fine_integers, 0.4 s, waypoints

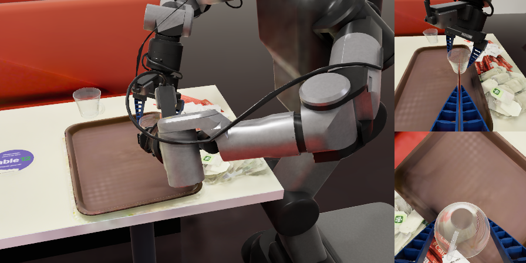R 385 -47 89, 24 26 -94, 74 -67 0, 85. L 388 99 150, -4 -90 -44, -100 4 1, 2. Camera 545 1001 739, -22 -82 -53, -97 26 0
38474,-4711,8929,-27035,-11915,-4910,8510,38768,9950,14965,15036,-15519,9331,222

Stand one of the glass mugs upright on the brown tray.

38418,-4879,6696,-27094,-11928,-4770,10052,38767,9946,14964,15038,-15516,9333,0
